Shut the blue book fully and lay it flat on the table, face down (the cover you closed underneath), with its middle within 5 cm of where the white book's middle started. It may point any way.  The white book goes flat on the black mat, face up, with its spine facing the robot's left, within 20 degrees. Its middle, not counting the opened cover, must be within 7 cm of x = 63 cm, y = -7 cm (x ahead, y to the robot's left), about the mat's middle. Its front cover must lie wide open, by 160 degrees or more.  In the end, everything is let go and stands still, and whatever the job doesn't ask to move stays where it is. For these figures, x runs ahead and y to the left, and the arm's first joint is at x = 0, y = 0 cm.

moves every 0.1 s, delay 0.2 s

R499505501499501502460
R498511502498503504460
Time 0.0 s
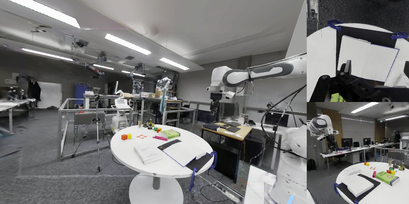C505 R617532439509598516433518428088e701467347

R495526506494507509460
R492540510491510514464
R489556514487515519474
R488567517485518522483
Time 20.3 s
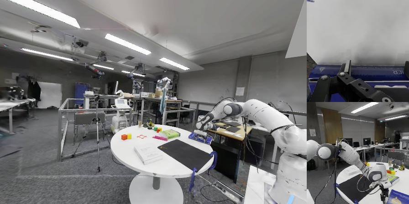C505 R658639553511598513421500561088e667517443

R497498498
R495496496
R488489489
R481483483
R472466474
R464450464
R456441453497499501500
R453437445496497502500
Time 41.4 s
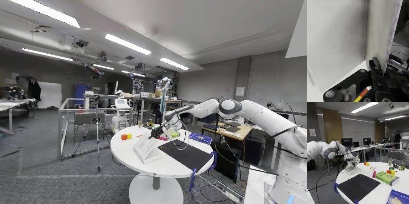C505 R496607475426566486442427464004e632519424

R499499498
R498499498
R498499498
R498499498
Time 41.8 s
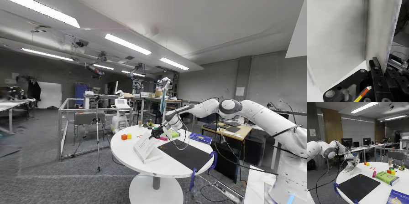C505 R497607475427566486441427464004e633518425

R498499498
R498499498
R498499498
R498500498
R498500499
R498500499
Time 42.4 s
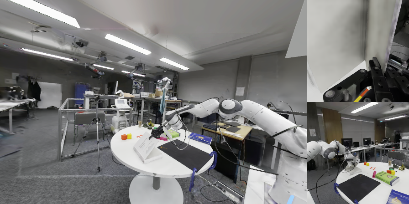C505 R497606474426566485442427464004e633518425

R497498498501499500496
R497497498502499499496
R495492497503499497496
R494488496504500495496
R491481495506500491496
R490474495507501489496
R489467497508501488496
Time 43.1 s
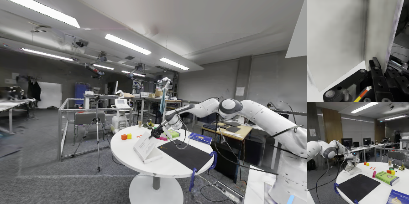C505 R496605473429569486440430461004e632517422

R489461499508502488496
R491457502508502489496
R494455504507502490496
R497454506506502491496
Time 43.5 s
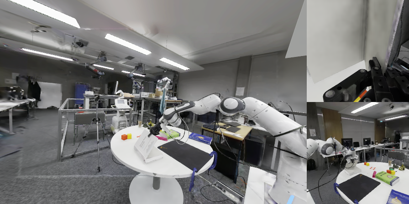C505 R495598471438578492432442455004e628512416

R499454508506502492496
R502454510506503492496
R504454511506503492496
R506456513506503493496
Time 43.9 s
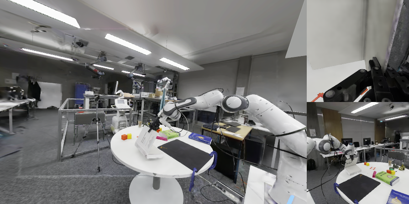C505 R496587472446584496428451452004e627507411

R508457514506503493496
R507462513505503494496
R506466512505502495496
R503473510504502497496
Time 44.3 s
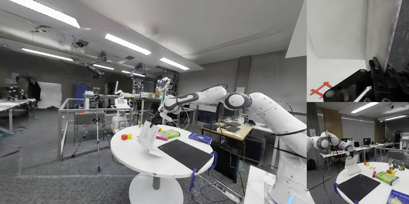C505 R499576474452588499424458450004e629503409

R499479507504502498496
R496485505503502499496
R494488503503502499496
R493489503503502500496
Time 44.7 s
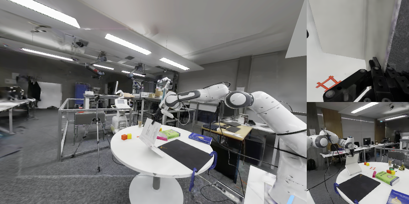C505 R502572476455589501423461450004e630500408

R492490503503502500496
R493490503502502500496
R493490503502502500496
R493490503
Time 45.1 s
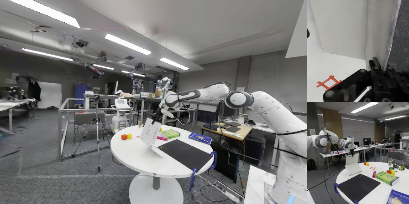C505 R502571476455589502423462450004e629500408

R492492503
R492493502
R492495501
R493497500
